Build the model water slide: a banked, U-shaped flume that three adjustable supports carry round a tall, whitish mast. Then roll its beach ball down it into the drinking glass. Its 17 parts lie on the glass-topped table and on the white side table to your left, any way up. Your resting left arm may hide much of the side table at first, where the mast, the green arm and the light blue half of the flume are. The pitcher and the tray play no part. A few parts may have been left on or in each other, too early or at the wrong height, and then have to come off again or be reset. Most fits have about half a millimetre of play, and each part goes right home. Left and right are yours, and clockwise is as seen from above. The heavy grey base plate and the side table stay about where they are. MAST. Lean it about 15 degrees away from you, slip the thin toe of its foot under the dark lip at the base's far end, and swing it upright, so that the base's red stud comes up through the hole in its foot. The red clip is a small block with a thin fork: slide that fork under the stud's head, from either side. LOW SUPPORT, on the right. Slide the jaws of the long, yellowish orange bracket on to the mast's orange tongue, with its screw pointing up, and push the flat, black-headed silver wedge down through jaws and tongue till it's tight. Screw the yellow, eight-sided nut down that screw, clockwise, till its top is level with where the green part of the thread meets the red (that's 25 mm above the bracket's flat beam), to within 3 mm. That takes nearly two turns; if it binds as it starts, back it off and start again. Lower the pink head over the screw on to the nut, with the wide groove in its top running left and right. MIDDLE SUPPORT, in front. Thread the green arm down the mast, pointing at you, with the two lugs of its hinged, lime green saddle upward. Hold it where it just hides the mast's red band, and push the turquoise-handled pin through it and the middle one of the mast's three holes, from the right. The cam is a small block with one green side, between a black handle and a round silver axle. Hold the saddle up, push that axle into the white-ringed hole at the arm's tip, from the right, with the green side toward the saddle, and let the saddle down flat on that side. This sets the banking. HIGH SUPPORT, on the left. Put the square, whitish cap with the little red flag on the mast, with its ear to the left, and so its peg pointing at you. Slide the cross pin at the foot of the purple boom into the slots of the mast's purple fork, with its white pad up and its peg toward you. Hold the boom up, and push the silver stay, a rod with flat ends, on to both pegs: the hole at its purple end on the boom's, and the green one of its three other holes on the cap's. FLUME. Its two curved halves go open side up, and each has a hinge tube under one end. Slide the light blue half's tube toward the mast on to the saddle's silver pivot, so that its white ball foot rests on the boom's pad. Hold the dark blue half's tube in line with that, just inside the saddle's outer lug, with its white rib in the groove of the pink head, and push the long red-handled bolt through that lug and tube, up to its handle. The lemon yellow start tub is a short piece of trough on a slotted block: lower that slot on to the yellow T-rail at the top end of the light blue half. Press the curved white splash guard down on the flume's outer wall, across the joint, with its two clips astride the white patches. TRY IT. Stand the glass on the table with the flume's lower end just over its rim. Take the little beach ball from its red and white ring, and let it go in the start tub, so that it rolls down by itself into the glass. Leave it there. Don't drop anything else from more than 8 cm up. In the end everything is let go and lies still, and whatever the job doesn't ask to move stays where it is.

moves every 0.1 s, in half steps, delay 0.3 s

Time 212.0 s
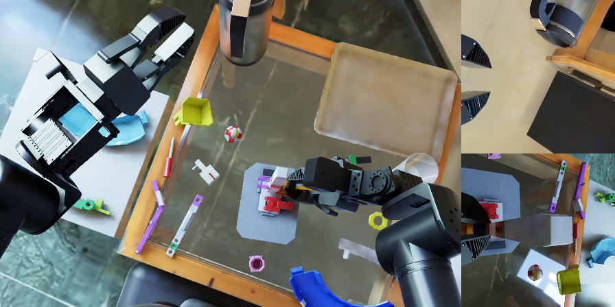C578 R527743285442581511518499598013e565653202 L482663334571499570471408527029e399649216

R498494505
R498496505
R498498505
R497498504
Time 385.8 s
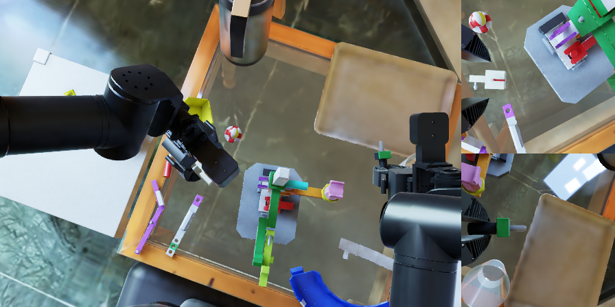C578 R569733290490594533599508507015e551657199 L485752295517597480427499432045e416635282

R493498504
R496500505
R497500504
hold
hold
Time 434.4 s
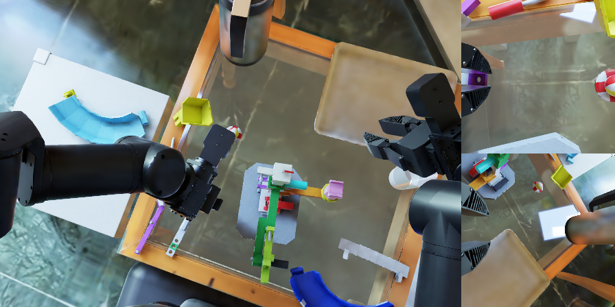C578 R560712304462585537579509560031e557656202 L481769281498600501589502454015e425646271

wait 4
R478468523507496501500 L500470500
R456436545513490504500 L501440502
R442420557518486504500e519492524 L516432505500488487490
R445422555518486504500e529490526 L528438506501478475490
R461434542513488500500 L519452502500478478490
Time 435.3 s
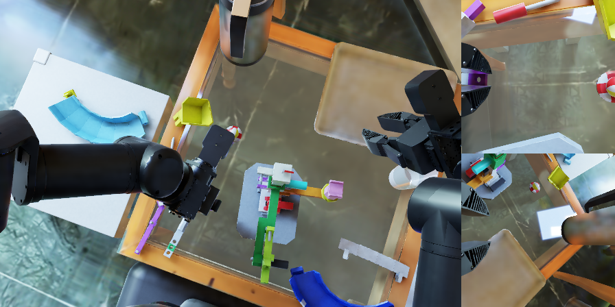C578 R558708307461584538578508562031e557655203 L480766280497600501589503454015e422645271

R467444537512490501500 L520462499498482479490
R466450531510492502500e523490519 L519466502499482480490
R460446532511490503500e528488519 L513466503500482482490
R470448529511490499500 L518464500501482479490
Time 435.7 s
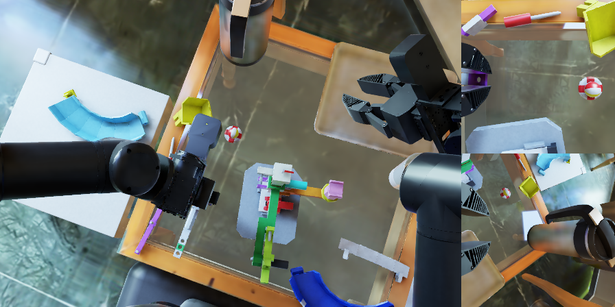C578 R547693317455578544572503569031e559654209 L483755282511599502593490465015e410642271

R469450527512492501500 L516466501501482479490
R461448525512490501500 L514466502499482480490
R455444526510488502500e523484527 L514466502500480482490
R456444525510488502500e528482528 L515466503500482482490
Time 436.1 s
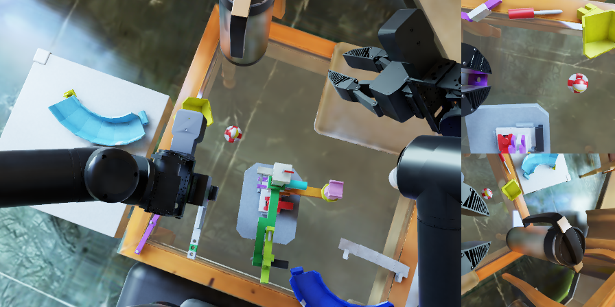C578 R540683324450573547567499574031e562652214 L486748282524597505595477478015e402640268

R469448518511490499500 L515466499499482480490
R460448514509488500500 L513466504500480482490
R455448514510488502500 L514468502500482482490
R451444514510488502500e516482528 L516466501499482480490
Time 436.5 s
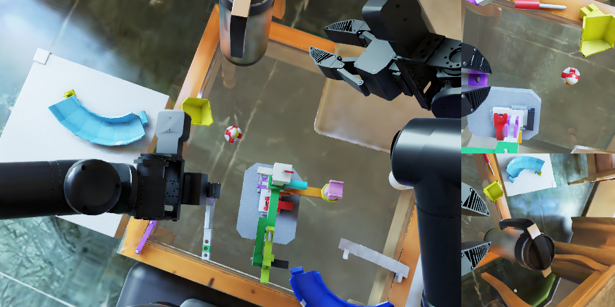C578 R530671329445569548562494579031e564649219 L489742283536593509593465490015e396638264

R450446508507486501500e524478528 L513466503499482480490
R462448506508486498500 L513466503500482482490
R458464483498486501500 L515460503500478478490
R452476464490484503500 L520454503500474473490
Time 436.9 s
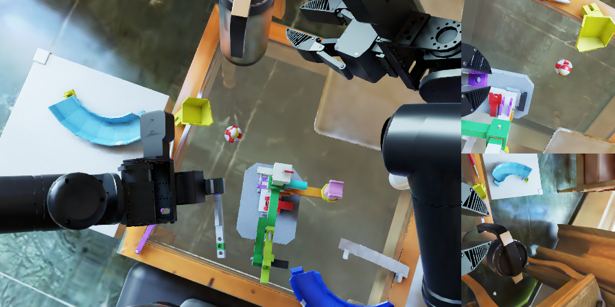C578 R520660331440565547555490583031e565647224 L492735284547587514588452502015e391637260

R476508458485490501500e523488506 L514460502500476478490
R507540456480498501500e532492488 L513464500499480480490
R530558458479502498500 L513468503500482482490
R527558457477502498500 L512468505500482482490
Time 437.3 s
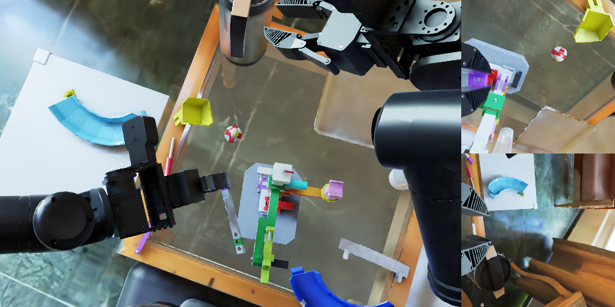C578 R512654327435565539546493589031e567644228 L495727285557578524578439515015e387636255

R526560455477504498500 L513468507499482480490
R529560456477504498500 L514466506499482480490
R517538471486502498500 L515462512500478478490
R511516490 L517456516500474473490
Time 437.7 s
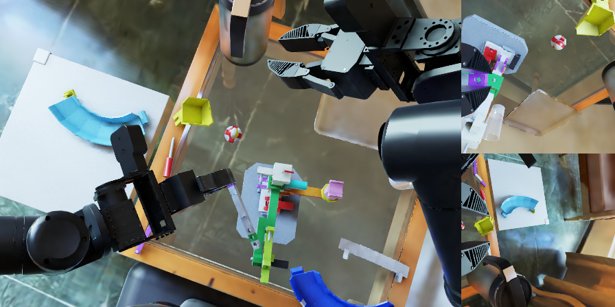C578 R515664318435570529547507588031e572644226 L497721286564570532566429525015e385637251

R505506497 L515456521500472473490
R506504499 L514456527500472473490
R506504499 L512456532499472471490
R506504499 L510456537499474471490
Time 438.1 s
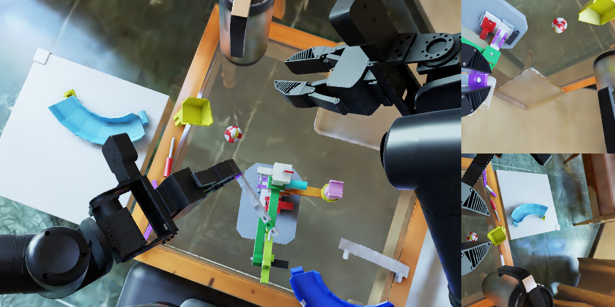C578 R517669314435572524547514587031e573644223 L500713289568559543548419534015e385638246

R506504499 L510458542500474473490
R504502500e513494500 L508458546500472473490
Re513494500 L508458546500472473490
L508458546500472473490
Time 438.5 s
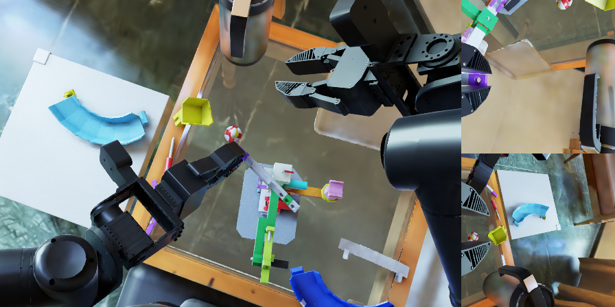C578 R518670314435572524548514587031e573644223 L502704296569545557523412541015e387641240

L508456546499472471490
L506458546500472473490
L501476529499482485490
L501480524500486487490
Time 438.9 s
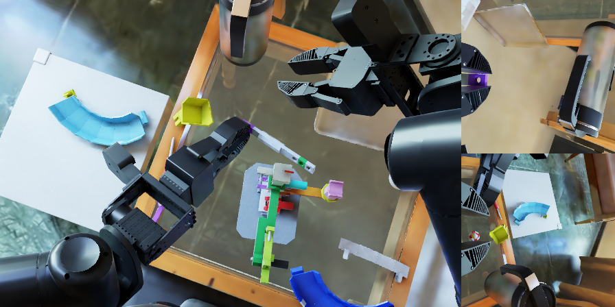C578 R518670314436573524548513587031e575643223 L504695304564531570497410543015e392646235

L502476530500482482490
L504474529500482482490
L502486517500490491490
L499490516499492494490
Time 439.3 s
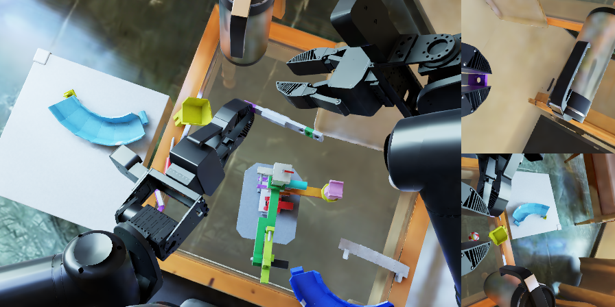C578 R518670314436573524548514587031e575643223 L505690311557523579479411541015e397649232

L500486518500490491490
L500484518500490491490
L498490514498492492490
L498490514500492491490
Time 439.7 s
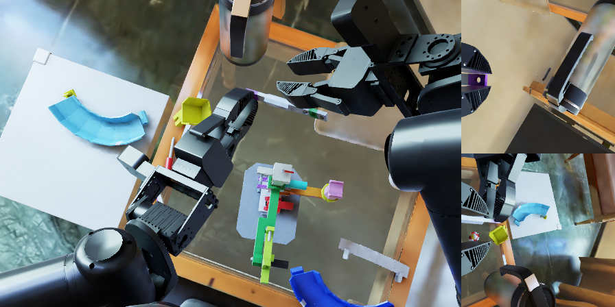C578 R518670314436573524548514587031e575643223 L506687314553519583469413539015e401651229

L500488513501492493490
L502488513499494494490
Re510494502 L501492511499496494490
Re510494502 L499494507
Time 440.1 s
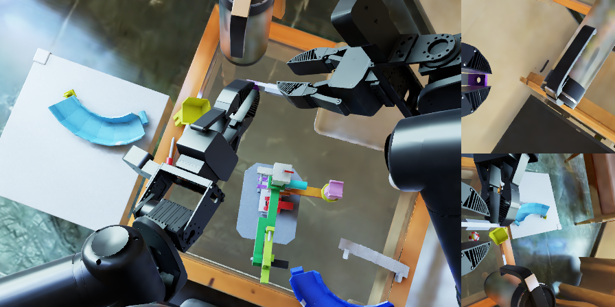C578 R518670314436573524548514587031e575643223 L506684317549516586462415537015e404652228

L497496504
L499498503
L499498503
L499498503
